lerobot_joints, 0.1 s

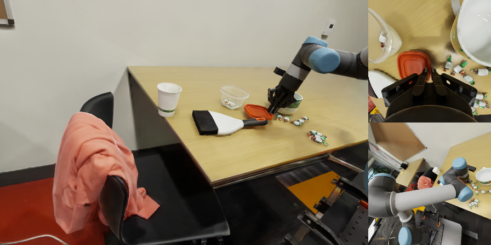R joints -228 -54 99 -132 -78 -12, 546 -334 47, 11 17 -98, -58 -79 -21, 10. Camera 191 536 421, 60 -61 -51, -63 -76 16
{"j1.pos": -228.1, "j2.pos": -54.1, "j3.pos": 99.1, "j4.pos": -131.9, "j5.pos": -78.4, "j6.pos": -12.0, "grip.pos": 11}

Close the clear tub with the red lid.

{"j1.pos": -228.1, "j2.pos": -56.1, "j3.pos": 98.7, "j4.pos": -129.9, "j5.pos": -78.4, "j6.pos": -12.0, "grip.pos": 0}
